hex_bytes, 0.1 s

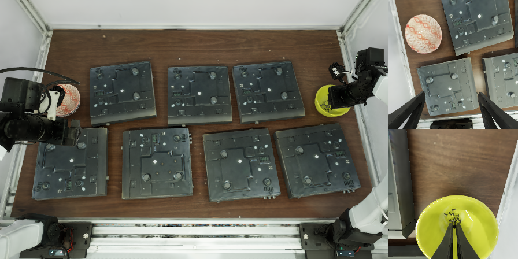R 456 816 416, -4 97 25, 99 0 15, 4. L -355 699 267, 4 95 32, 99 0 -14, 88. Camera 861, 0 93 36, 100 0 0

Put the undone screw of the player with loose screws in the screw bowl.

8017FB802800800800FFF800800800800800800001
